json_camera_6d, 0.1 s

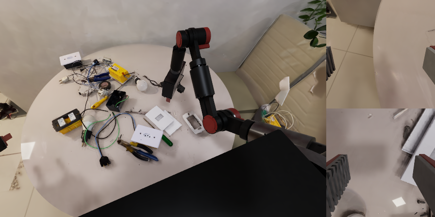R 35 -61 731, -8 53 85, -38 77 -51, 48. L -604 116 560, -27 -20 94, 93 -30 20, 70. Base. Head -22 55. Camera 658, 0 -57 -82
{"right": {"position": [0.035, -0.061, 0.731], "rotation": [0.923, 0.359, -0.141, -0.378, 0.770, -0.515], "gripper": 0.048}, "left": {"position": [-0.604, 0.116, 0.560], "rotation": [-0.244, -0.931, -0.272, 0.931, -0.303, 0.205], "gripper": 0.070}, "base": [0.000, 0.000, 0.000], "head": [-0.383, 0.958]}

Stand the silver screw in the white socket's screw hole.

{"right": {"position": [0.033, -0.053, 0.741], "rotation": [0.871, 0.444, -0.209, -0.486, 0.720, -0.496], "gripper": 0.046}, "left": {"position": [-0.604, 0.116, 0.560], "rotation": [-0.245, -0.930, -0.272, 0.931, -0.305, 0.203], "gripper": 0.070}, "base": [0.000, 0.000, 0.000], "head": [-0.383, 0.956]}
